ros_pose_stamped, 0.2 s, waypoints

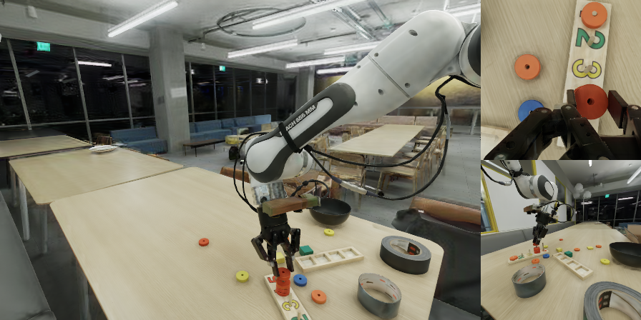R 480 126 79, -40 16 -90, 36 93 1, 36. Camera 195 557 500, 69 -68 -25, -71 -71 -2
pose: {position: {x: 0.4798, y: 0.1263, z: 0.0792}, orientation: {x: -0.178, y: -0.958, z: -0.045, w: 0.219}}
gripper: {position: 0.0356}

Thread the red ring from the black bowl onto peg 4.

pose: {position: {x: 0.4782, y: 0.1254, z: 0.0814}, orientation: {x: -0.180, y: -0.957, z: -0.041, w: 0.224}}
gripper: {position: 0.0007}
